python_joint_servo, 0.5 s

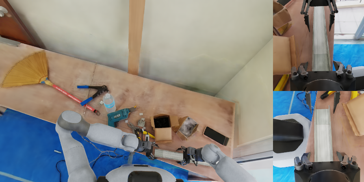R joints -149 11 81 127 17 -17 -48, 206 -263 32, 6 42 -90, 99 -13 0, 73. L joints -17 -60 89 -119 -62 27 -4, 224 -133 38, -8 -64 -77, -99 13 0, 71. Camera 64 30 1242, 46 0 -89, 3 -100 2
right.servo_j([-2.605, 0.200, 1.411, 2.218, 0.302, -0.303, -0.844])
right.gripper.move(0.073)
left.servo_j([-0.298, -1.049, 1.559, -2.083, -1.083, 0.463, -0.064])
left.gripper.move(0.071)

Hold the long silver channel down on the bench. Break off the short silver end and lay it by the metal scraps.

right.servo_j([-2.612, 0.182, 1.390, 2.208, 0.309, -0.304, -0.812])
right.gripper.move(0.072)
left.servo_j([-0.326, -1.092, 1.611, -2.065, -1.116, 0.418, -0.097])
left.gripper.move(0.070)
